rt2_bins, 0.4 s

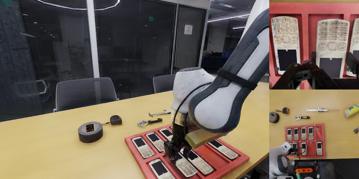R 348 135 63, -3 -1 -100, 0 100 -1, 55. Camera 67 458 473, 86 -40 -31, -42 -91 0

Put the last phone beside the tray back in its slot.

0 128 128 122 127 128 129 127
